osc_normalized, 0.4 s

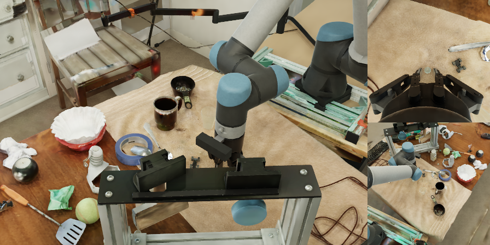R 545 141 28, 0 0 -100, 26 -97 0, 34. Camera 1086 731 910, -42 -62 -67, -83 56 0

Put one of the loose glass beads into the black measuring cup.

[-0.002, 0.003, -0.024, 0.000, 0.000, 0.000, 0.20]
